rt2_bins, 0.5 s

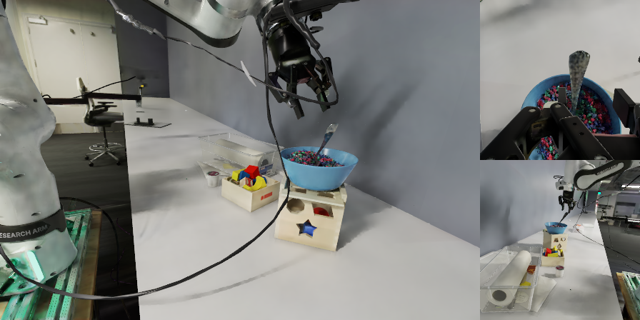R 549 -250 311, 16 -51 -85, -94 19 -29, 51. Camera 211 -623 360, 42 85 -32, 90 -42 5

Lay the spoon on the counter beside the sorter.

0 128 128 128 128 128 128 108
